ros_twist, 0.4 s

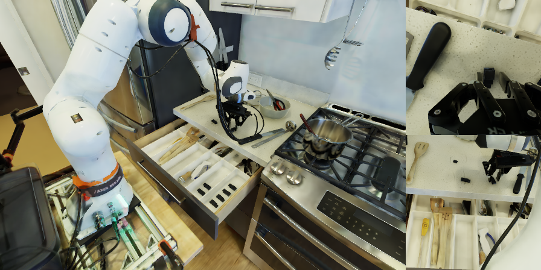R 639 -49 21, 0 1 -100, -23 97 1, 36. Camera -77 -525 638, 56 55 -62, 69 -72 -1

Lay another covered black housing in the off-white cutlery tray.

twist: {linear: {x: 0.000, y: 0.000, z: -0.016}, angular: {x: 0.00, y: 0.00, z: 0.00}}
gripper: {position: 0.036}
